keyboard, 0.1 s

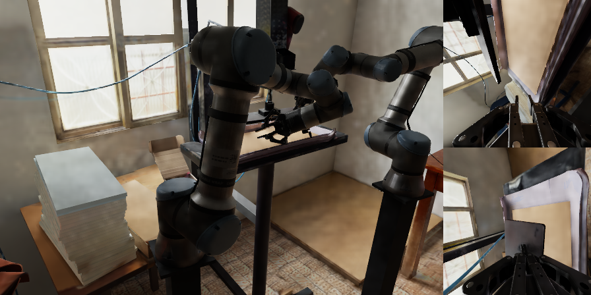R 315 371 1325, -27 78 57, 31 63 -71, 0. L 141 407 1114, -85 45 29, 27 83 -48, 22. Camera 824, 0 38 92, 100 0 0

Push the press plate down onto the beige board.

R> f6 L> x1
